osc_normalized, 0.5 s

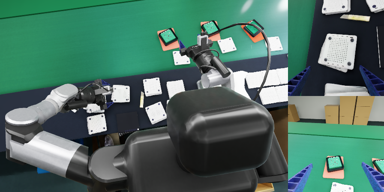R 535 -222 248, 95 15 -27, 16 -99 2, 103. L 352 248 86, 19 -61 -77, -98 -6 -19, 103. Camera 74 106 1022, 24 -5 -97, -17 -99 1

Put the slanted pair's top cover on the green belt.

[0.000, 0.000, 0.000, 0.000, 0.000, 0.000, -1.00, -0.019, -0.024, -0.096, 0.052, 0.088, -0.185, -1.00]
